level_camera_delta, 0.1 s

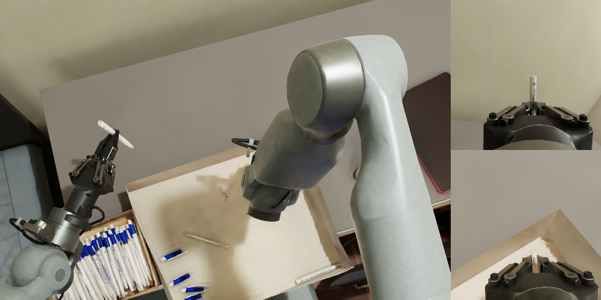R 109 1226 321, 9 91 41, 98 -1 -20, 11. L -214 1035 315, 37 4 93, 81 -50 -31, 9. Camera 1248, 0 96 26, 100 0 0

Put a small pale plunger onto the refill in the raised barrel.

R500508499500500500501 L500500500500500500491
